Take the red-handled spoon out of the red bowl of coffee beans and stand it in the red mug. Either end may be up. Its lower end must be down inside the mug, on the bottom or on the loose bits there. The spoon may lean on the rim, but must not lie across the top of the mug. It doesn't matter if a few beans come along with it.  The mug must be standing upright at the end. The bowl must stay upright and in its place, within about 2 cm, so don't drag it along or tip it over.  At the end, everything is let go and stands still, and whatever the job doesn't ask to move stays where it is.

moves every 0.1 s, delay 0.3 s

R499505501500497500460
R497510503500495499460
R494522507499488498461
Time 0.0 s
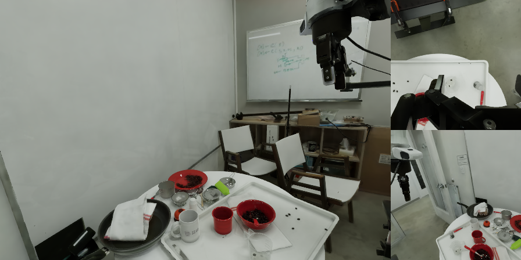C515 R580513363500596472424482438084e671444305

R490533511499482497471
R486546517500475496480
R483555521500471495490
R481559523501468495500
R480560524501467494500
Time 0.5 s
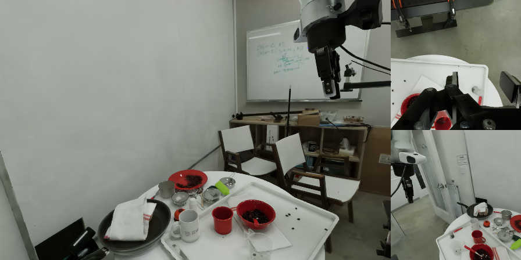C515 R578521364506596471433482428043e666444309

R478558525501467494500
R477556526501467494500
R476556526502466495500
R475556527502466495500
R475556526502466495500
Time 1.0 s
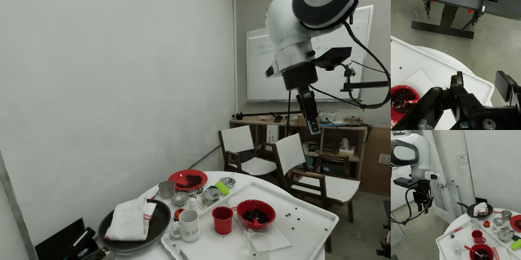C515 R573544370523594476464486408042e650444319

R475556526503466495500
R475556526503466495500
R475555526503466496500
R475555525504466496500
R475555525504466496500
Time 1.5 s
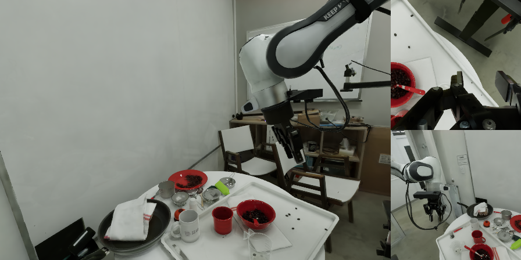C515 R567564377535593489499489401042e635449327

R475555525504466496500
R475555524504466497500
R476554524505466497500
R477554524505465498500
R478553523505465498500
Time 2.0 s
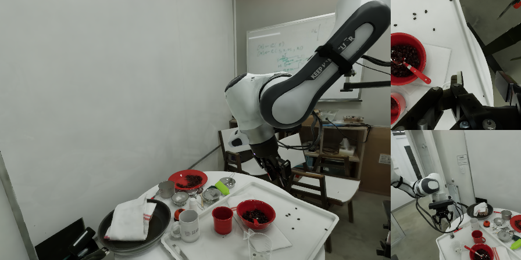C515 R560585385540591510539492408042e621456333

R479553522505465498500
R481552522505465499500
R482552522506464499500
R485547520505466500500
R487543517505469500500
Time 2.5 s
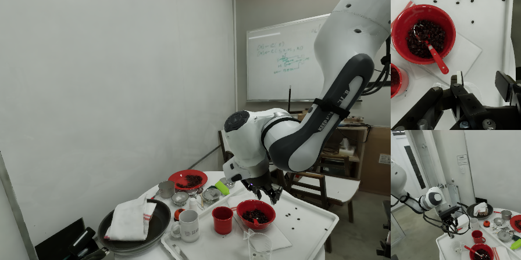C515 R553606392534589532574496433042e609466337

R490534513504474500500
R491527511504478501500
R491518508503484501500
R491512507503488502500
R492505506502493502500
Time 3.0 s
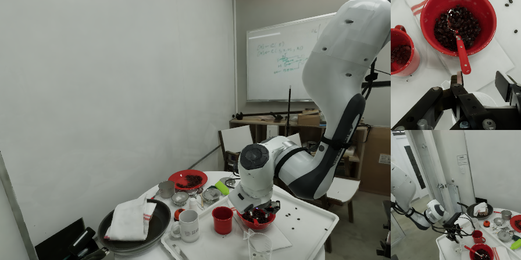C515 R550625399518586548595498469042e601475339

R492501505502496502500
R493499504502498502500
R493498503
R494498503
R494499503
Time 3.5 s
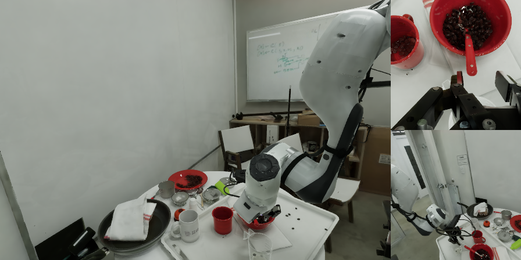C515 R549628400513585551598498478042e598478339

R495499503
R497500502
hold
hold
hold
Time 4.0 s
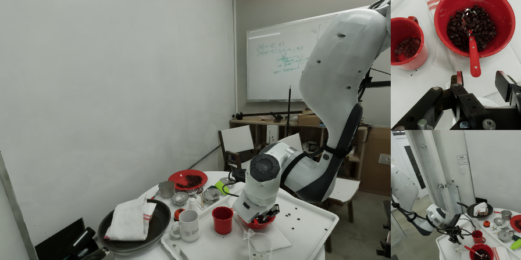C515 R548628400512585552598499479042e598479339

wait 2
R502505501
R504510503
R507519508500501500500
R508526512
R506529514
R504529515
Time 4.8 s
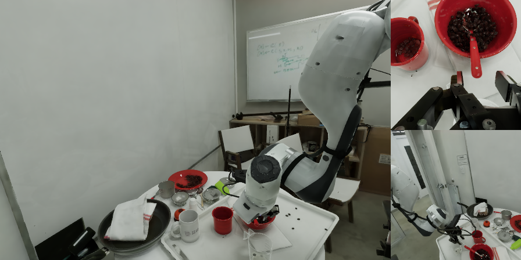C515 R549630401511585552598500479042e597481339

R502526514
R500523514
R500519512
R500516511
R500511508
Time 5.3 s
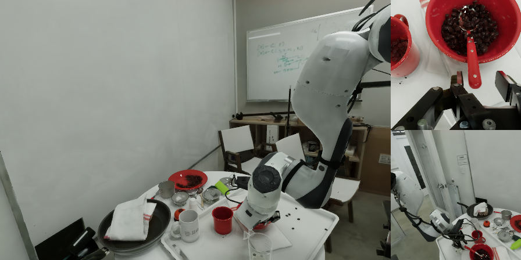C515 R551638405512584552598499479042e594487341

R500508506
R499505504
R499503503
R500502502
R500501502
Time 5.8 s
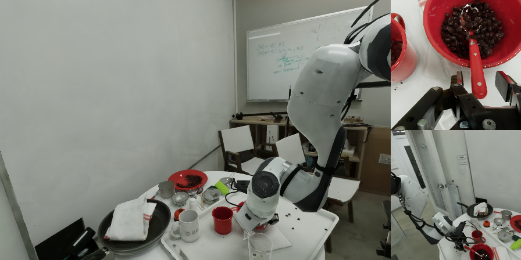C515 R551643408512584553598499479042e592491343

hold
hold
hold
hold
R499501498
